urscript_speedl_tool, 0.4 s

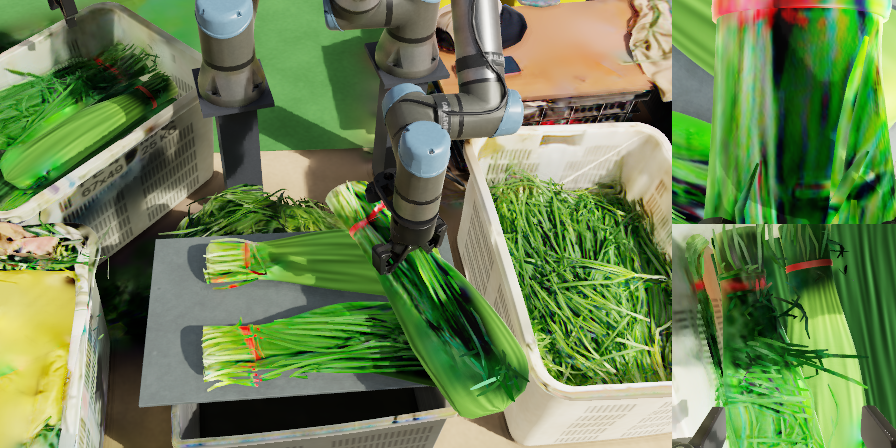R -606 995 1424, 0 100 0, 63 0 -78, 87. L 154 1042 754, 0 100 0, 86 0 51, 66. Camera 1481, 2 77 63, 100 -3 0

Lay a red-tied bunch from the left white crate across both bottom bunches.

speedl(in_tool([0.000, 0.000, 0.000, 0.00, 0.00, 0.00]), a=5) # right
rq_move(1) # right
speedl(in_tool([0.004, -0.004, -0.003, 0.00, 0.00, 0.03]), a=5) # left
rq_move(176) # left
